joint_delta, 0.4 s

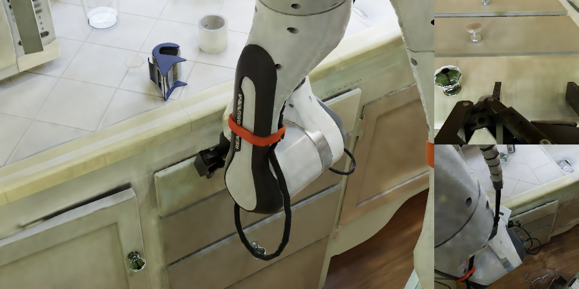R joints -15 34 -8 -149 -5 207 12, 450 -191 -123, 35 -17 -92, 46 89 1, 75. Camera 40 468 757, 37 -57 -73, -84 -55 0

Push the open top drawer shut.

R504523493538502505490500
